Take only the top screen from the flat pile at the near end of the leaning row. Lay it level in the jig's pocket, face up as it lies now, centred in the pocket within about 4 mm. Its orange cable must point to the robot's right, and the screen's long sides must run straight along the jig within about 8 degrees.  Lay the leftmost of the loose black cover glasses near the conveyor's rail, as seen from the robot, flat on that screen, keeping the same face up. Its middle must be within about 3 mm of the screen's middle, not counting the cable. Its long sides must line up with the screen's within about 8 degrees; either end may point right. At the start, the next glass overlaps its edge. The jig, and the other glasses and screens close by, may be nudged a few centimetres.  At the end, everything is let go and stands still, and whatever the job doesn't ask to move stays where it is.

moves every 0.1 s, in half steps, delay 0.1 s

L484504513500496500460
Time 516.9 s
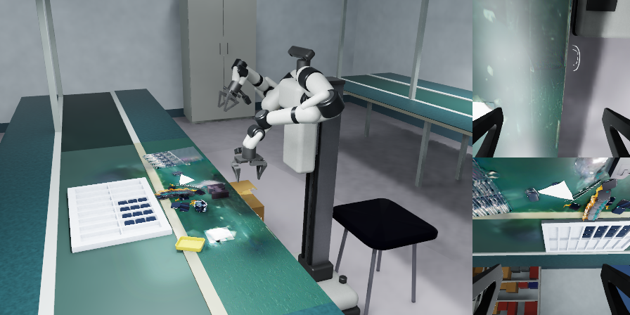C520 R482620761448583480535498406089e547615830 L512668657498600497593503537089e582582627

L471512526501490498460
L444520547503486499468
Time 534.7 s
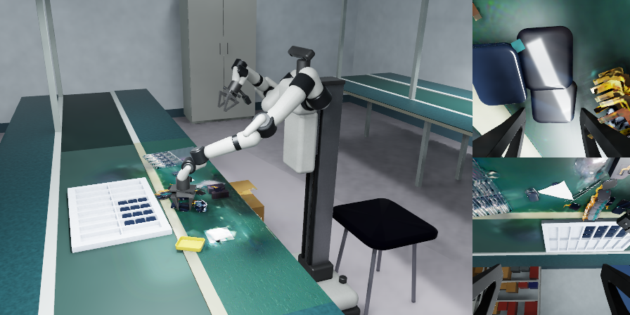C520 R482620761448583480535498406089e547615830 L446702658500600499600500495049e528610661

L502506501
hold
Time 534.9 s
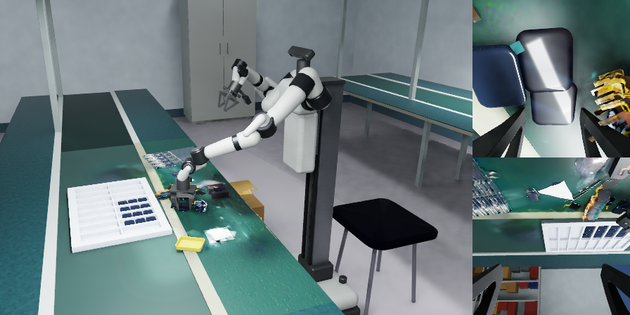C520 R482620761448583480535498406089e547615830 L446702658500600500600500495049e528611661

L501504503
L503502503
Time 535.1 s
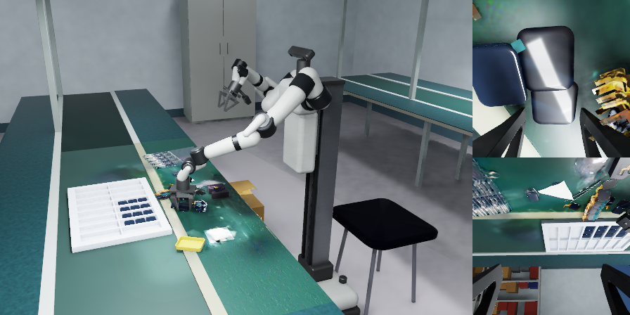C520 R482620761448583480535498406089e547615830 L446702657500600499600500495049e528611661

L504502501
hold
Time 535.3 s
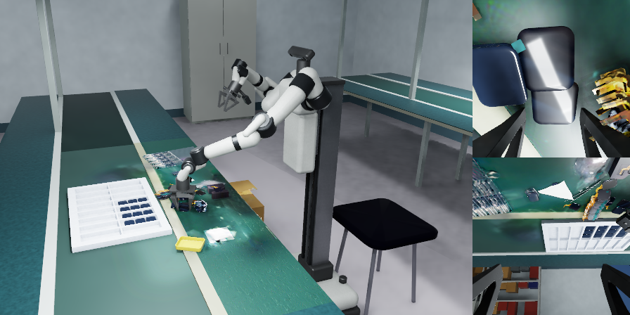C520 R482620761448583480535498406089e547615830 L446702658500600499600500495049e527611661

L501502503
hold
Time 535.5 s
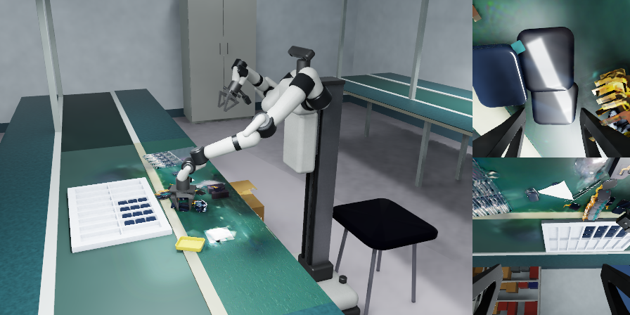C520 R482620761448583480535498406089e547615830 L446702658500600499600500495049e528611661

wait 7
L500500500
L500500500500500500484
L501500498500500500484
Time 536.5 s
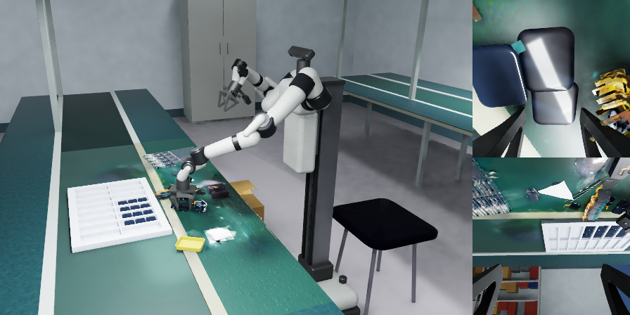C520 R482620761448583480535498406089e547615830 L446702658500600500600500495046e528611661

L498500499500500500491
hold
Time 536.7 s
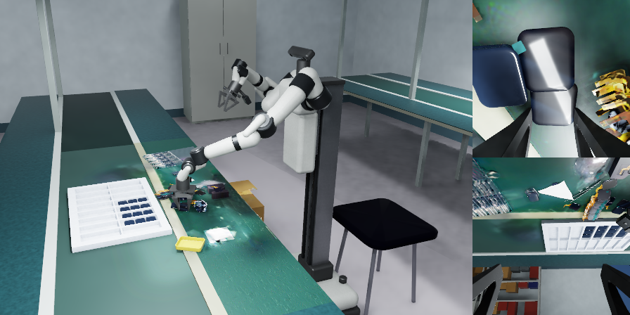C520 R482620761448583480535498406089e547615830 L446702658500600500600500495037e528611661

hold
hold
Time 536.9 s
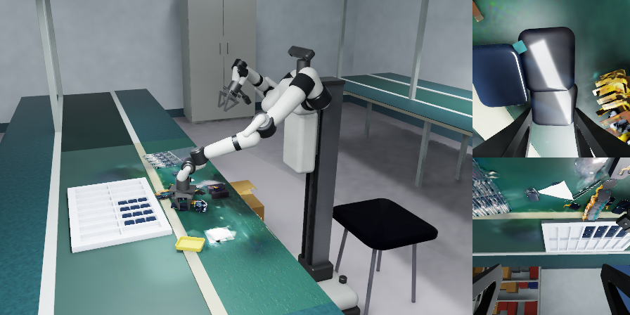C520 R482620761448583480535498406089e547615830 L446702658500600500600500496037e527611661

L501490498498500499506
L501482496
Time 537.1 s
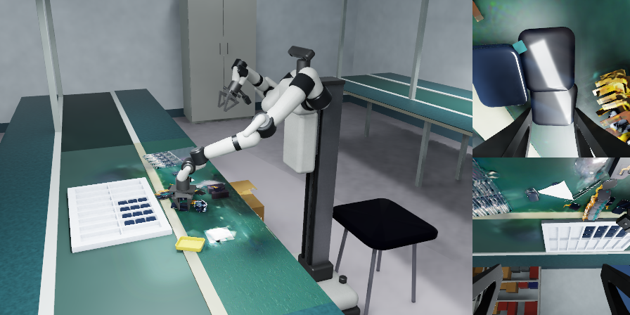C520 R482620761448583480535498406089e547615830 L446702658500600500600500496037e528611661

L497470490
L495464475
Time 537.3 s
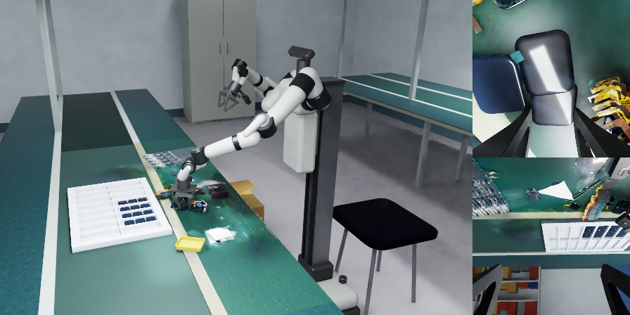C520 R482620761448583480535498406089e547615830 L447702659500600501600500495037e528610660

L492442469
L493428478
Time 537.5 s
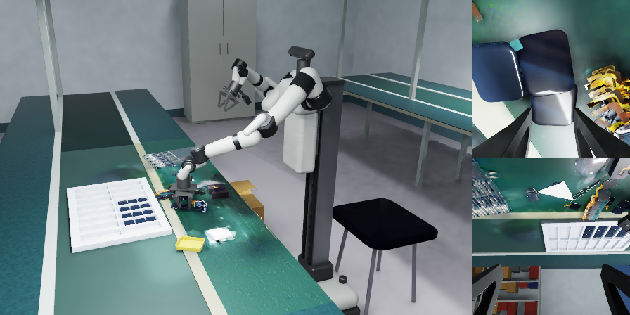C520 R482620761448583480535498406089e547615830 L447699657501600501600499495037e529609658

L519434511497492503500
L546448538497482503500
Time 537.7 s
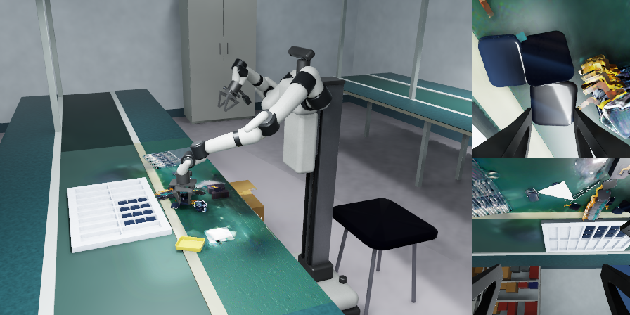C520 R482620761448583480535498406089e547615830 L447693658501600501600499496037e531606655

L577472569497476501500
L589484576497470501500
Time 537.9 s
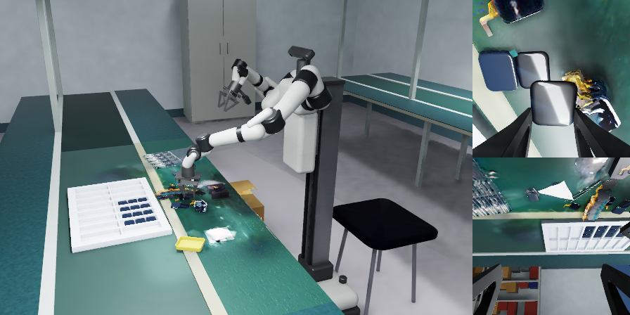C520 R482620761448583480535498406089e547615830 L453689664500600501600500504037e535603649

L597492585497470501500
L594494586499470504500
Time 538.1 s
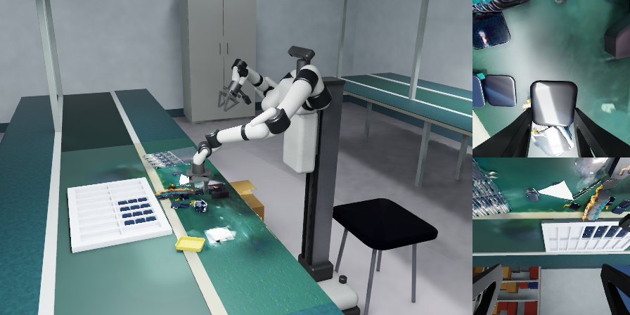C520 R482620761448583480535498406089e547615830 L464689674501600501599499515037e539602646

L578500578499474504500
L567508566500478500500
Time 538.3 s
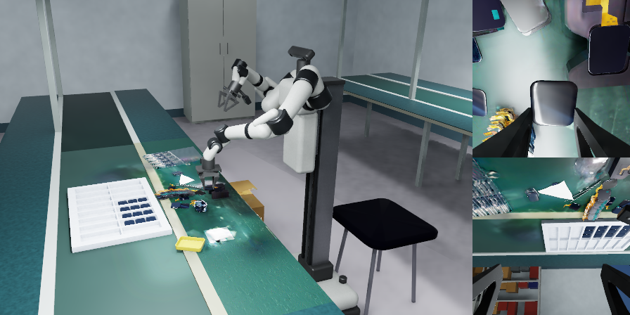C520 R482620761448583480535498406089e547615830 L473689683499600500597501525037e541604645

L538516542498488499500
L515518533
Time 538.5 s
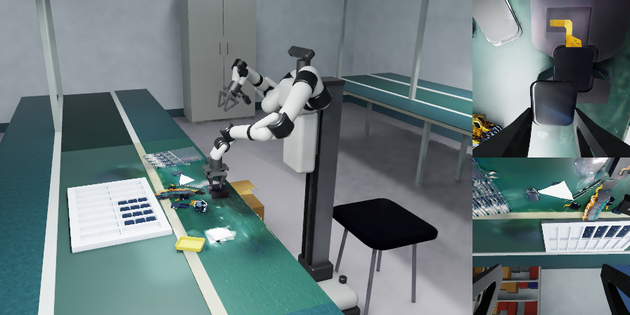C520 R482620761448583480535498406089e547615830 L479691687500600500595500532037e542607645

L499512521
L495508507
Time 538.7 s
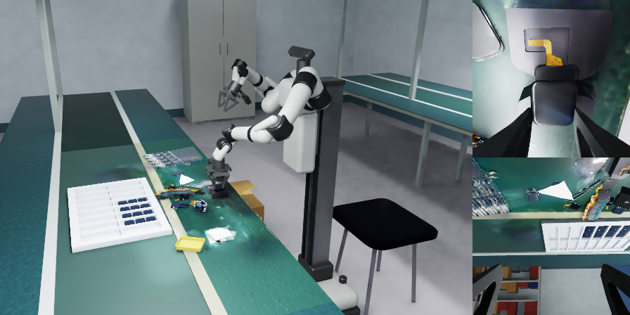C520 R482620761448583480535498406089e547615830 L481693691501600501595499532037e541609646

L493502495
L491496495
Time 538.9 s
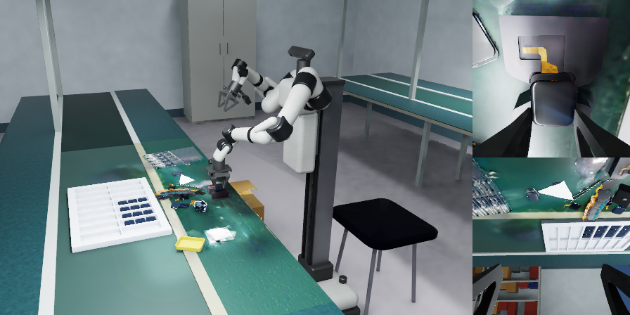C520 R482620761448583480535498406089e547615830 L482694692501600501595498532037e541610646

L489494494
L489494494
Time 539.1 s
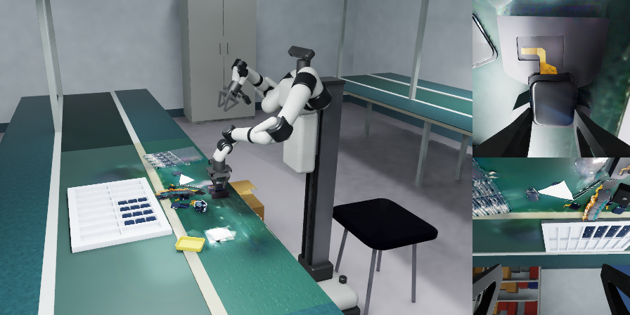C520 R482620761448583480535498406089e547615830 L482694692501600501595498532037e541610647

L489494494
L489494494
L493496495
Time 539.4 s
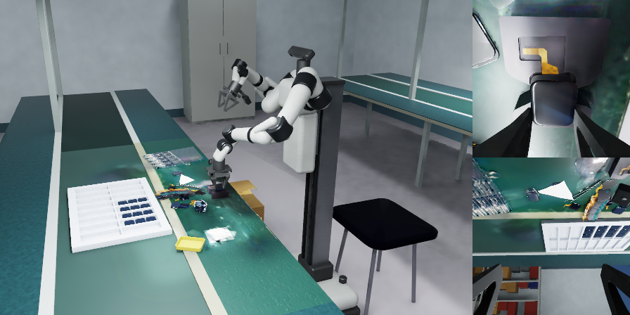C520 R482620761448583480535498406089e547615830 L481694692501600501595499532037e541610647

L495498496
L497498497
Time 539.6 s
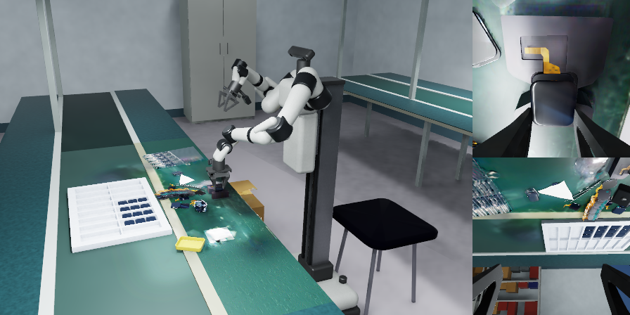C520 R482620761448583480535498406089e547615830 L481694692501600500595499532037e541610647

hold
hold
hold
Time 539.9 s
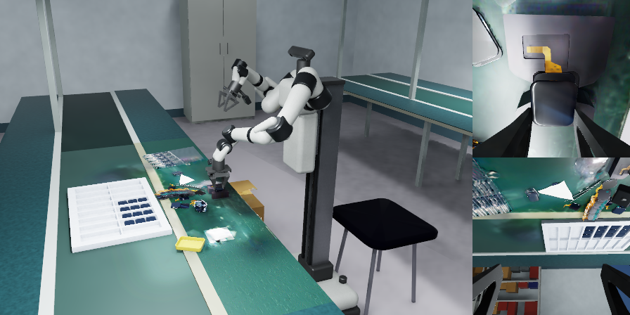C520 R482620761448583480535498406089e547615830 L481694692500600500595500532037e541610647

hold
L499504502
L500508506
L503510510500498500500
L503508510
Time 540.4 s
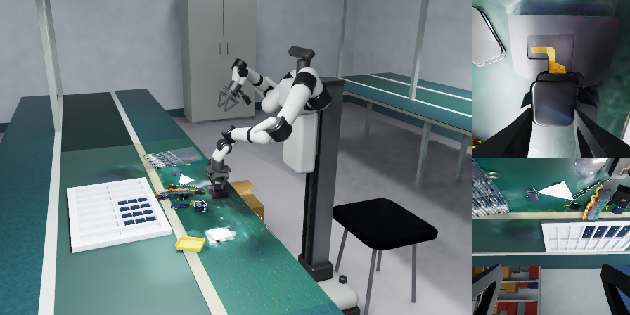C520 R482620761448583480535498406089e547615830 L480694692499600499595501532037e541610647

L504508506
L501504503
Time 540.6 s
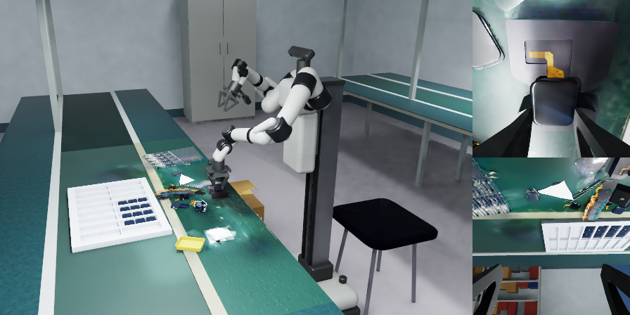C520 R482620761448583480535498406089e547615830 L480695693499600499594501533037e540611648

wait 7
L503500503
L504500506
L504500506
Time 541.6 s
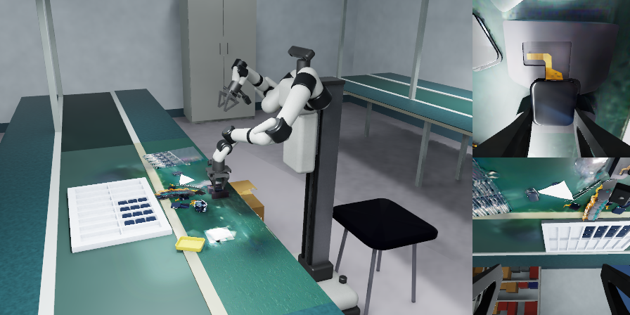C520 R482620761448583480535498406089e547615830 L481695693500600499594501533037e540611648

L502500505
L502500505
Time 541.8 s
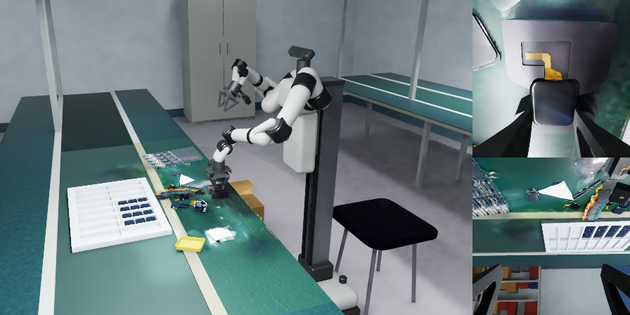C520 R482620761448583480535498406089e547615830 L481695693500600499594501533037e540612648

L503500503
hold
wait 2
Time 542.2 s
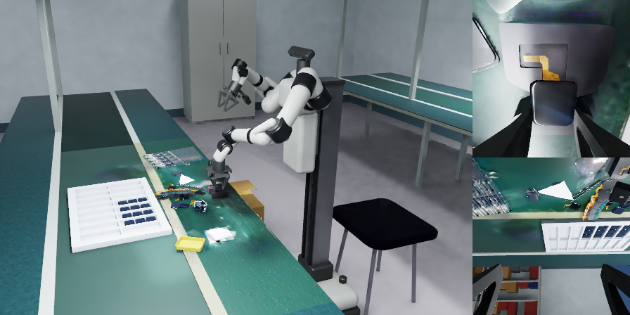C520 R482620761448583480535498406089e547615830 L481695693500600499594501533037e540612648

hold
L500498500500500500514
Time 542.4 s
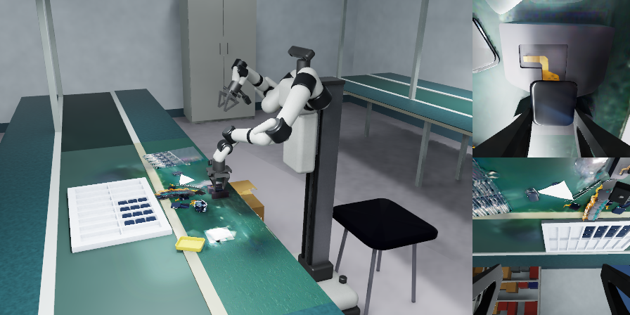C520 R482620761448583480535498406089e547615830 L481695693500600499594501533037e540612648

L500498500500500500509
L500484500500500500509
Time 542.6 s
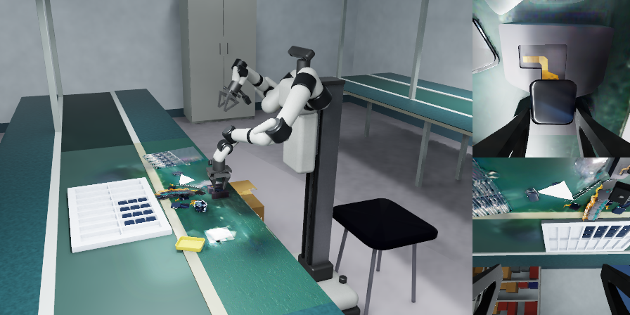C520 R482620761448583480535498406089e547615830 L481695693500600500594501533044e540612648

L500472500
L500450494500500500507
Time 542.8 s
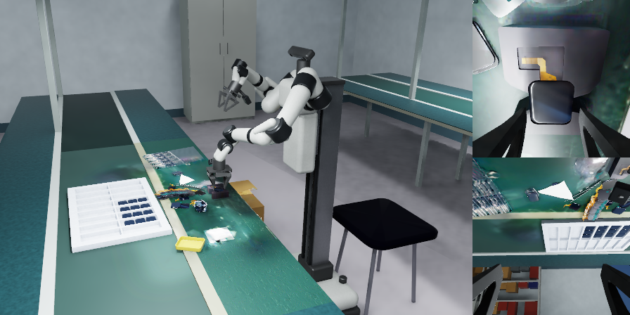C520 R482620761448583480535498406089e547615830 L481694694499600500595501533048e540611648

L504436484501498498505
L504456484
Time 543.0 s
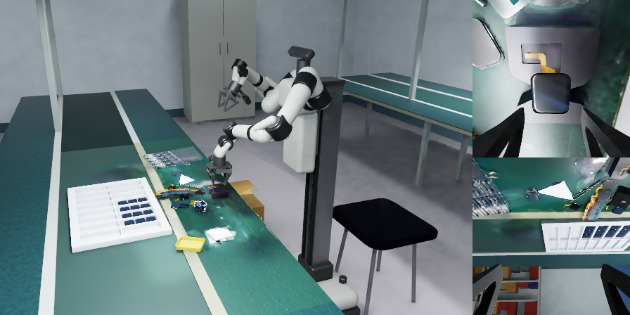C520 R482620761448583480535498406089e547615830 L482689694499600500595501532052e540608647

L502482490
L505500498
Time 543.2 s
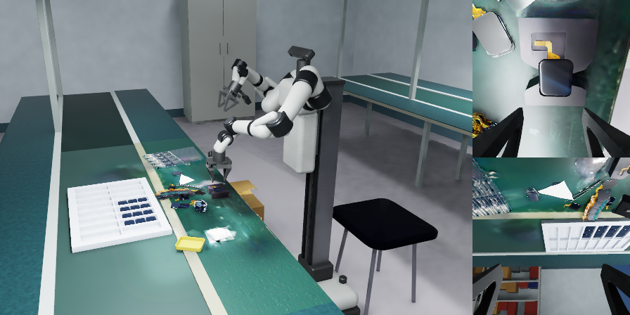C520 R482620761448583480535498406089e547615830 L480685692497600499595503532053e541605645

L506502500
L506502500
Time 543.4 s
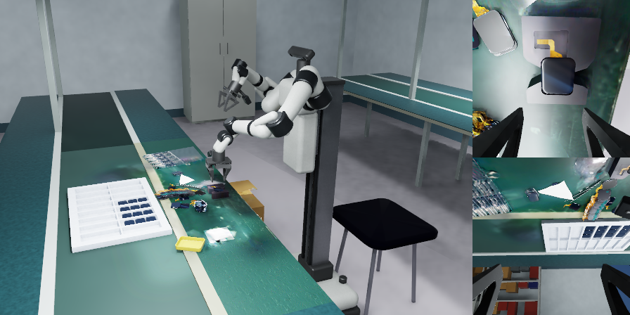C520 R482620761448583480535498406089e547615830 L480684692497600499594503533053e541605645

L506502500
L504502500
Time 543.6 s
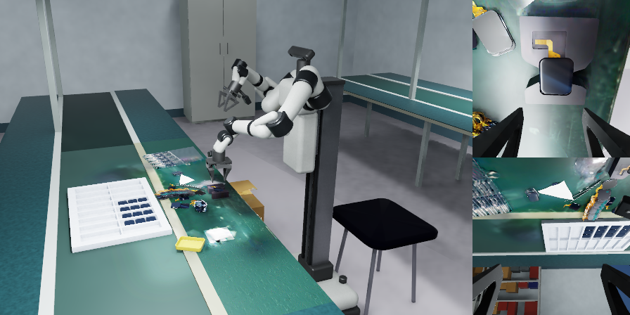C520 R482620761448583480535498406089e547615830 L481684692498600499594502533053e541605645

hold
hold
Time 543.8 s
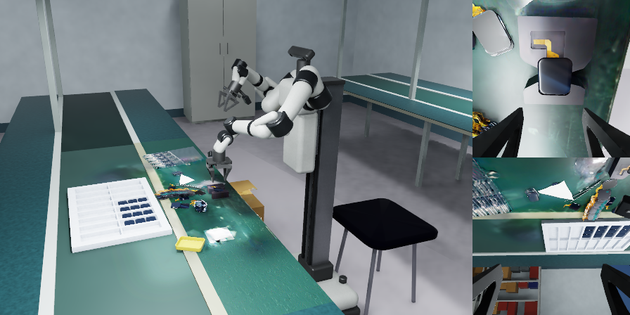C520 R482620761448583480535498406089e547615830 L481684692499600499594502533053e541605645

hold
hold
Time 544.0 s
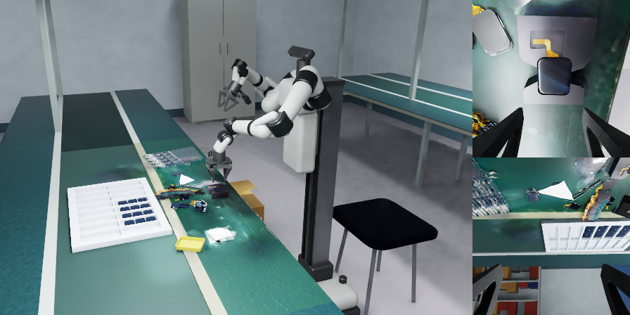C520 R482620761448583480535498406089e547615830 L481685692499600499594501533053e541605645

hold
hold
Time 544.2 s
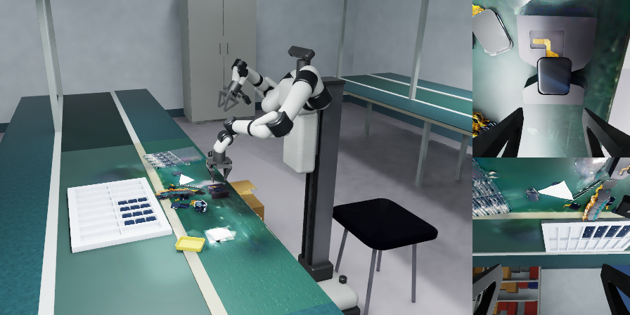C520 R482620761448583480535498406089e547615830 L481685692499600499594501533053e541605645

hold
hold
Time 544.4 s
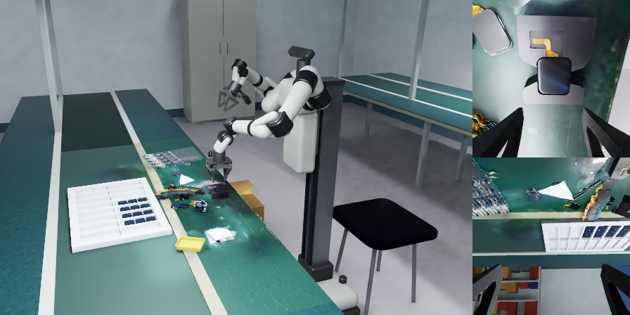C520 R482620761448583480535498406089e547615830 L481685692499600500594501533053e541605645

hold
hold
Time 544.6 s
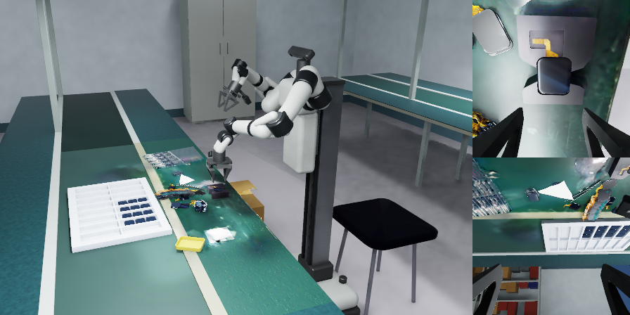C520 R482620761448583480535498406089e547615830 L481685692499600500594501533053e541605645

hold
hold
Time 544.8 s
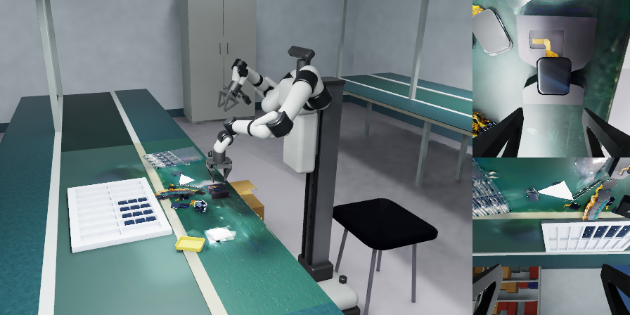C520 R482620761448583480535498406089e547615830 L481685692499600500594501533053e541605645

done
